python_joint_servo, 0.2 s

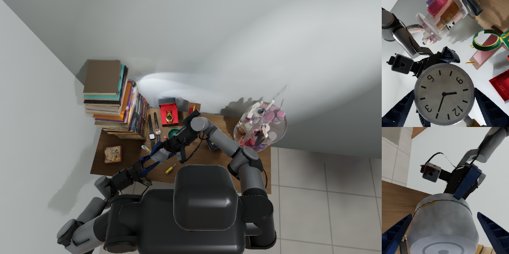R joints -55 -18 46 -69 -106 77 117, 257 163 205, -51 74 -44, 5 54 84, 100. L joints 21 53 -21 -95 168 60 3, 248 179 198, 52 -85 5, 58 31 -75, 86. Camera 70 10 1239, 32 -1 -95, 1 -100 1
right.servo_j([-0.964, -0.306, 0.800, -1.196, -1.858, 1.345, 2.045])
right.gripper.move(0.100)
left.servo_j([0.361, 0.923, -0.370, -1.664, 2.935, 1.050, 0.058])
left.gripper.move(0.086)

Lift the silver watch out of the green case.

right.servo_j([-0.973, -0.309, 0.813, -1.190, -1.865, 1.342, 2.036])
right.gripper.move(0.101)
left.gripper.move(0.074)
